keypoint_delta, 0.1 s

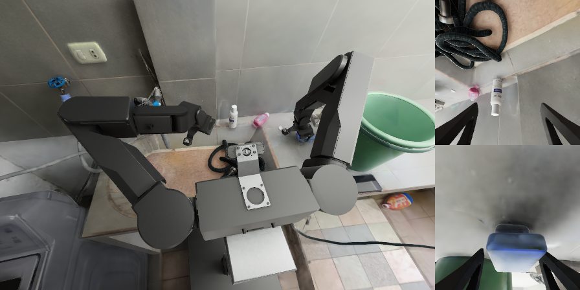R 477 745 601, 42 91 -2, -9 6 99, 64. L -61 563 501, 18 91 38, -91 0 42, 75. Base. Camera 781, 0 81 59, 100 0 0

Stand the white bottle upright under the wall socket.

R500500499501499494500500503 L503500503502500497494501502 B500500501
